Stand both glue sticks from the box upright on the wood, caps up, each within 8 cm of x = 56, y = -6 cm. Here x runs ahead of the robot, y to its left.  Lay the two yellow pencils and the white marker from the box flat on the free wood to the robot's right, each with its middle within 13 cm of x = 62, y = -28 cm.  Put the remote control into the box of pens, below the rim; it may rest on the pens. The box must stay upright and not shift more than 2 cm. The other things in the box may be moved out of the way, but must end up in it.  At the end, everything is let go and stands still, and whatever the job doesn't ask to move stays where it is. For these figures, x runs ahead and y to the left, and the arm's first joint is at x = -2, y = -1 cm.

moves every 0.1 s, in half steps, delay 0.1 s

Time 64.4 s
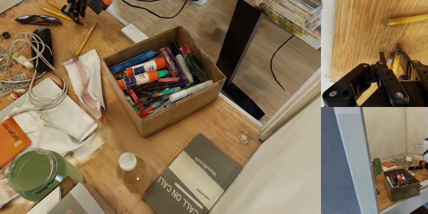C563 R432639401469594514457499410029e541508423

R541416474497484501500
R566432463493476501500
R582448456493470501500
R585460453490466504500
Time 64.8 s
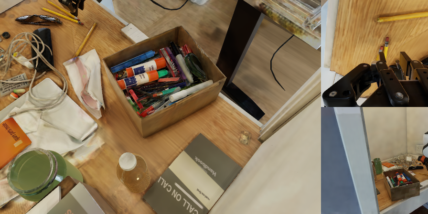C563 R436628396467594509461496408029e546500425

R585466453489464506500
R583468453489464506500
R583466453489464506500
R579464451488464508500
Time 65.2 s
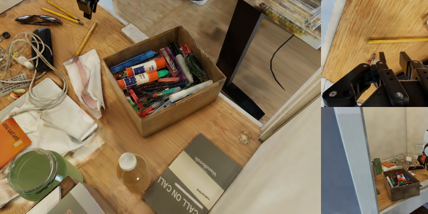C563 R449623388465594498476489404029e552492429

R577464452488464508500
R575464456486464507500
R573464457486464507500
R572462459485464509500
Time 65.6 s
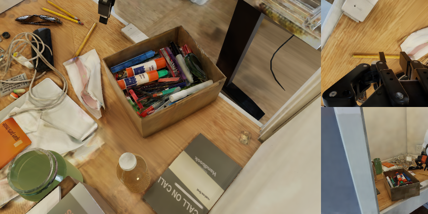C563 R461619378465593486492483402029e558487433

R570462458485466509500
R571462456485466509500
R569462455485466509500
R566464456485468509495
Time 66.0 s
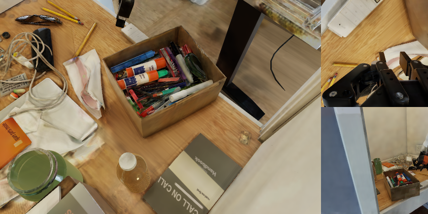C563 R474614370466590473510475404029e561483438

R566466458485468509495
R564468457487468510500
R563470455485468509500
R563470453485470509500
